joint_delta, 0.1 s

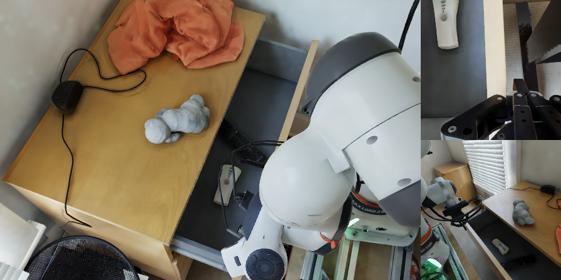R joints 64 22 -20 -163 -48 164 7, 191 130 -54, 3 -42 -91, -99 8 -7, 0. Camera 226 430 1001, 15 -44 -89, -94 -33 0

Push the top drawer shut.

R607567407557350489725501
